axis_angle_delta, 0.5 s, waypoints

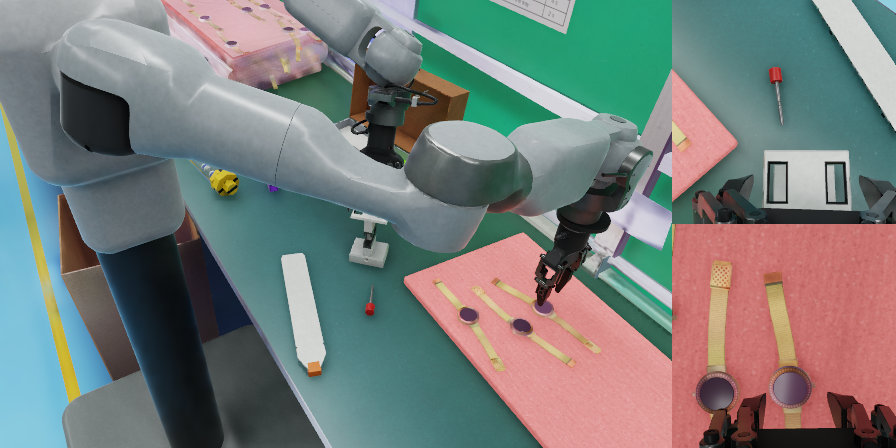R 596 -394 56, 0 0 -100, 99 14 0, 52. L 402 -106 118, -27 -27 -92, -70 72 0, 88. Camera -64 -776 793, 38 65 -66, 87 -50 0

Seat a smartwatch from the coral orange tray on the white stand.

right position: -0.3 0.2 -1.1; rotation: -0.07 -0.41 0.91 1.1; gripper: 5.2
left position: 0.0 0.0 0.0; rotation: -0.07 0.47 0.88 0.1; gripper: 8.8
